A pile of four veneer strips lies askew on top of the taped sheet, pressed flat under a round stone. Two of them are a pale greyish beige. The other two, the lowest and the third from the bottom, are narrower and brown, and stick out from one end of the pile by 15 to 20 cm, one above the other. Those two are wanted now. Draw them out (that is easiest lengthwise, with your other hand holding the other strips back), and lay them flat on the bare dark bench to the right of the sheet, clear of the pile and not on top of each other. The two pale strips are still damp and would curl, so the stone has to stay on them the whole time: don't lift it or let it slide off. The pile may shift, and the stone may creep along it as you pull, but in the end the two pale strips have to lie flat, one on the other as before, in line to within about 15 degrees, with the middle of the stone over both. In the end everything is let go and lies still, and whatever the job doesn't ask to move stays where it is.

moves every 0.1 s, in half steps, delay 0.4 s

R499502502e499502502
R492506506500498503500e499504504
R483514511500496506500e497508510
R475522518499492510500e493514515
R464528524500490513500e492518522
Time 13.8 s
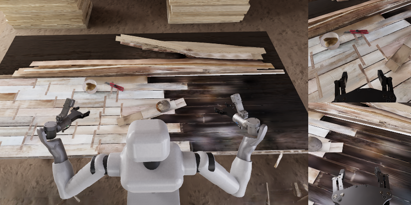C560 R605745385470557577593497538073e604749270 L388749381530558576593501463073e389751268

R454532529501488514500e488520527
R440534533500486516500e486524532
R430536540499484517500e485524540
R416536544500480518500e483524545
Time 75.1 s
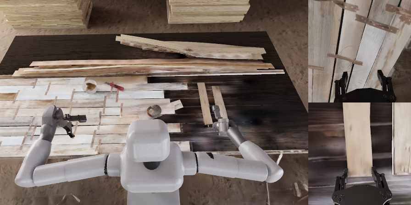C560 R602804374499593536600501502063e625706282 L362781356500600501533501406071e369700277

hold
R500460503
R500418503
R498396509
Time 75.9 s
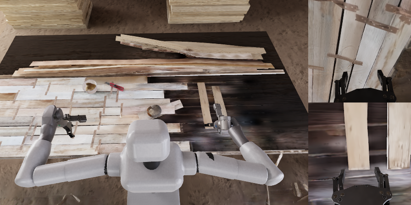C560 R603795373499594534600500502071e624706278 L362781356500600501533501406071e369700277

hold
hold
hold
hold
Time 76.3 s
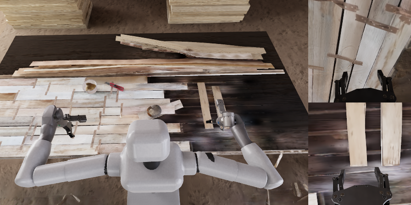C560 R603785374499594535600500502071e623708274 L362781356500600501533501406071e369700277

hold
hold
hold
hold
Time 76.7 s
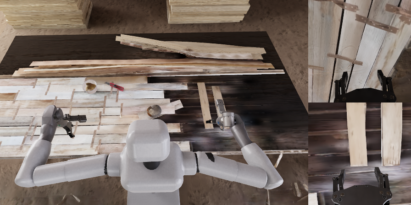C560 R603785374499594535600500502071e623708274 L362781356500600501533501406071e369700277

hold
hold
hold
hold
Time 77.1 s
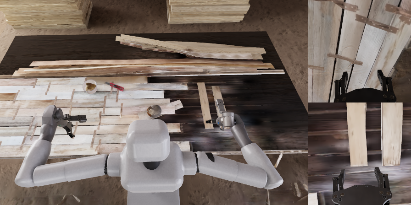C560 R603785374499594535600500502071e623708274 L362781356500600501533501406071e369700277

hold
hold
hold
hold
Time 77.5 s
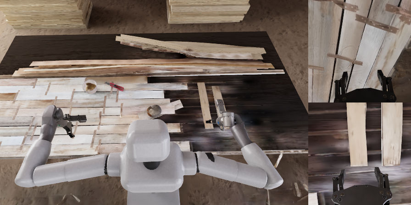C560 R603785374499594535600500502071e623708274 L362781356500600501533501406071e369700277

done
